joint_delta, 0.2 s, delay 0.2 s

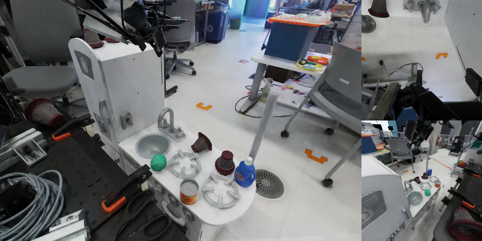R joints 53 22 -31 -128 100 174 -80, 592 144 431, 53 17 -83, -18 98 9, 65. Camera 232 -334 595, 59 56 -59, 70 -71 3

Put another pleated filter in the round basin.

R456585486551609452413501
